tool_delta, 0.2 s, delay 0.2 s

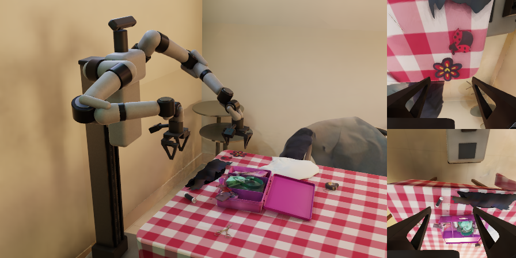R -68 676 1582, 0 100 -1, 38 1 93, 89. L 207 788 1940, 0 100 1, -88 -1 48, 89. Camera 837, 0 34 94, 100 0 0

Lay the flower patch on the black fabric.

L501498506501501500500
